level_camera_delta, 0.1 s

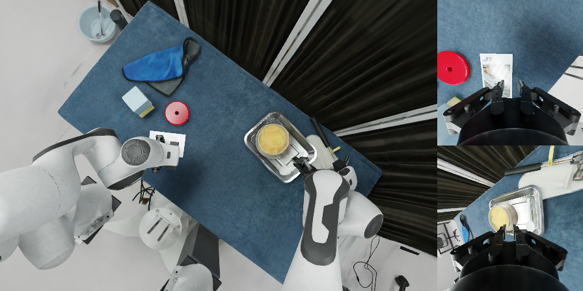R 288 898 -15, -28 85 45, 46 53 -71, 18. L -198 982 18, 0 100 0, -10 0 -99, 33. Camera 1035, 2 100 5, 100 -2 0

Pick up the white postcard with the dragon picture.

R500500500500500500499 L502500500500500500501
